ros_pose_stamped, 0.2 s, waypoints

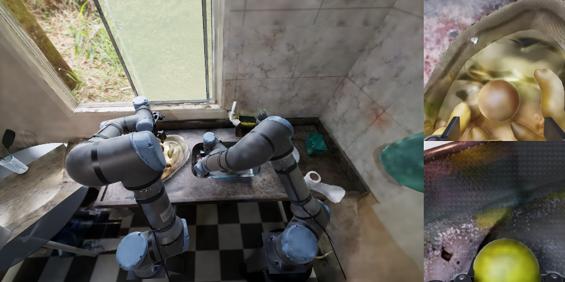R 593 13 20, 17 -1 -98, -26 -96 -4, 58. L 597 350 236, 0 0 -100, -26 -97 0, 88. Camera -100 15 1060, 64 -2 -77, -3 -100 -1
right_pose: {position: {x: 0.5929, y: 0.0131, z: 0.0199}, orientation: {x: -0.987, y: 0.133, z: -0.086, w: 0.009}}
right_gripper: {position: 0.0581}
left_pose: {position: {x: 0.5967, y: 0.3497, z: 0.2363}, orientation: {x: 0.992, y: -0.129, z: -0.001, w: 0.000}}
left_gripper: {position: 0.0876}

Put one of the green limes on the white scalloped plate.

right_pose: {position: {x: 0.5892, y: 0.0128, z: 0.0353}, orientation: {x: -0.987, y: 0.133, z: -0.086, w: 0.009}}
right_gripper: {position: 0.0175}
left_pose: {position: {x: 0.5967, y: 0.3497, z: 0.2364}, orientation: {x: 0.992, y: -0.129, z: -0.001, w: 0.000}}
